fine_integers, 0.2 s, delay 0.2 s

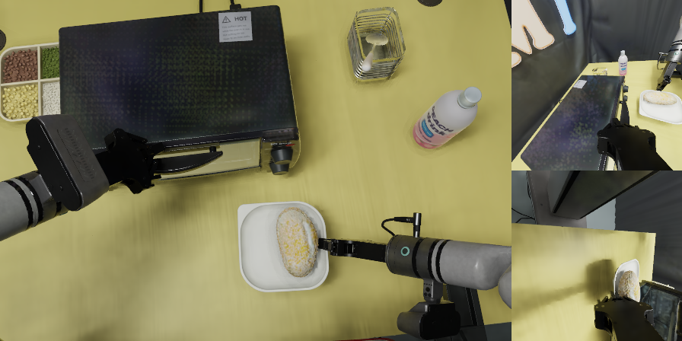R 226 -96 86, 22 62 -75, 1 77 64, 4. L 362 153 230, 45 -57 -68, -88 -40 -25, 0. Camera 166 24 869, 24 -2 -97, -7 -100 0
22553,-9647,8576,1237,27629,9954,438,36238,15263,22954,21901,-15785,11246,0

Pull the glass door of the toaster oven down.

23033,-13858,10082,2299,27366,9724,0,36214,15266,22948,21896,-15803,11258,0
